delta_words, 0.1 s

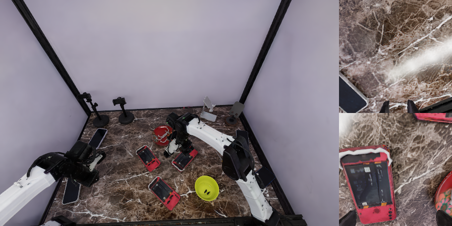R 27 745 423, -12 99 2, -68 -10 73, 94. L -366 695 246, 7 99 15, 92 0 -40, 24. Camera 826, -2 73 68, 100 3 0

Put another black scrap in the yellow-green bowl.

R left 78 down 17 near 25 tipnear 15 cw 11 tipleft 13 open 1 L right 0 open 1
